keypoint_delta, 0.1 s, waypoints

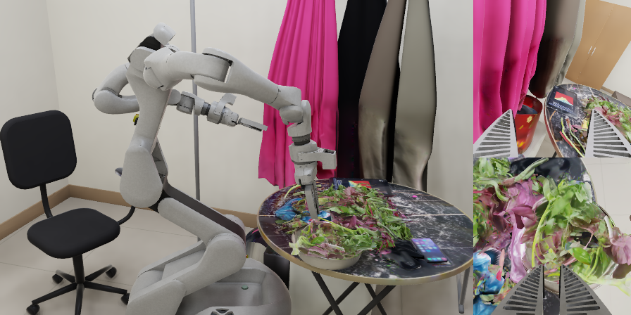R 252 729 1478, 20 98 -7, -30 -1 -95, 26. L 109 623 2064, 94 34 0, 11 -32 -94, 118. Base. Camera 852, 0 34 94, 100 0 0

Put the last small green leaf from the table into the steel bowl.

R460497563502499509498501501 L500500500 B500500500
